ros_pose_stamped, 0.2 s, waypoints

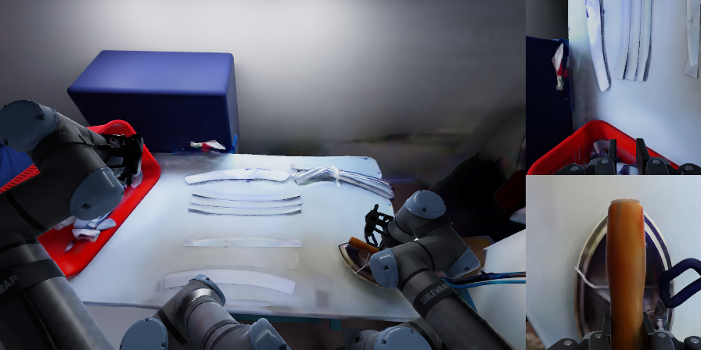R 283 -358 132, -1 0 -100, 89 -46 -1, 28. L 374 382 438, 47 0 -88, -88 0 -47, 20. Camera -47 31 953, 62 1 -78, 3 -100 1
right_pose: {position: {x: 0.2833, y: -0.3580, z: 0.1316}, orientation: {x: -0.856, y: -0.518, z: 0.004, w: 0.003}}
right_gripper: {position: 0.0283}
left_pose: {position: {x: 0.3737, y: 0.3820, z: 0.4377}, orientation: {x: -0.688, y: 0.684, z: -0.171, w: 0.172}}
left_gripper: {position: 0.0203}

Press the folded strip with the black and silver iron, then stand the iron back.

right_pose: {position: {x: 0.2850, y: -0.3578, z: 0.1357}, orientation: {x: -0.856, y: -0.518, z: 0.001, w: 0.002}}
right_gripper: {position: 0.0000}
left_pose: {position: {x: 0.3737, y: 0.3820, z: 0.4375}, orientation: {x: -0.688, y: 0.684, z: -0.171, w: 0.172}}
left_gripper: {position: 0.0197}
